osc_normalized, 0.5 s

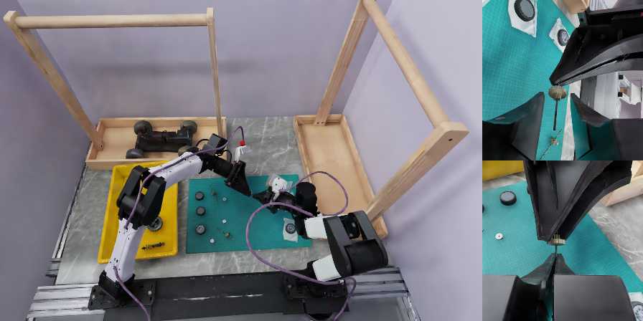R 287 -133 97, 48 86 -16, 88 -47 11, 1. L 306 -102 105, -34 -87 -36, -55 -12 83, 31. Camera -156 -49 972, 57 -3 -82, -5 -100 1

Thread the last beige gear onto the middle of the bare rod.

[0.000, 0.000, 0.000, 0.000, 0.000, 0.000, 1.00, 0.088, 0.182, 0.094, 0.000, 0.000, 0.000, 0.29]
